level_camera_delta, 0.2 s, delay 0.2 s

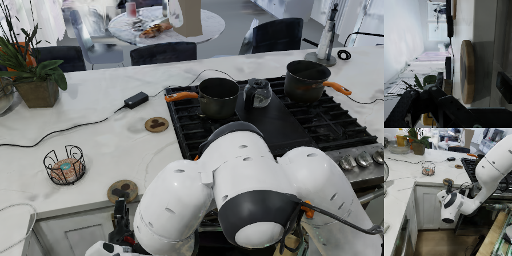R -209 761 593, -11 -1 99, 0 100 1, 66. Camera 767, 0 62 79, 100 -1 0

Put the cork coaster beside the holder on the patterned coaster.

R500502501499499500499
